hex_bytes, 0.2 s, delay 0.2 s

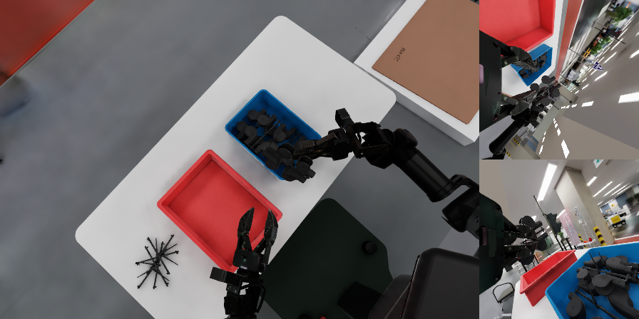R 137 869 221, -98 8 -18, 15 89 -44, 3. L 47 869 56, 23 7 97, 79 -59 -14, 55. Camera 1098, -2 97 23, 100 2 0

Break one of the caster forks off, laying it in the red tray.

7DD80E7F684484790EFFF80E8058F48088097F46DC
